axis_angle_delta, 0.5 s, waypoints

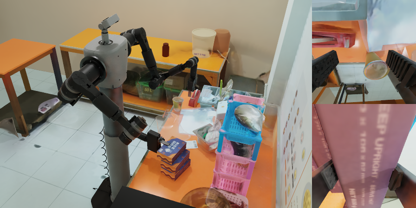R 491 -228 137, 97 -25 0, 0 0 100, 55. L 479 419 157, -3 -3 -100, -1 -100 3, 80. Camera 861 -1478 1359, -28 78 -56, 94 34 0

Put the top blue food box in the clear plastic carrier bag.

right position: -0.8 2.1 5.6; rotation: -0.08 0.57 0.82 3.6; gripper: 5.3
left position: 0.0 0.0 0.0; rotation: -0.96 0.00 -0.28 0.1
